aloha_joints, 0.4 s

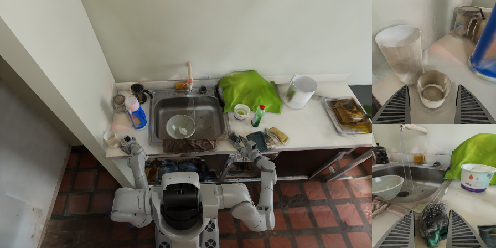R joints -71 -27 23 -87 17 -4 45, 518 -402 32, 85 36 -38, 39 -92 0, 70. L joints 58 -10 -10 -124 -21 59 44, 534 392 47, 60 47 -65, 61 -79 0, 98. Camera -199 -24 1342, 56 -1 -83, -5 -100 -2
[1.004, -0.169, -0.173, -2.161, -0.363, 1.026, 0.771, 0.82, -1.245, -0.473, 0.409, -1.523, 0.303, -0.063, 0.788, 0.58]

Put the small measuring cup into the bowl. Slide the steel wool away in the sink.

[0.979, -0.159, -0.177, -2.102, -0.367, 0.981, 0.778, 0.84, -1.210, -0.467, 0.383, -1.481, 0.287, -0.044, 0.777, 0.58]
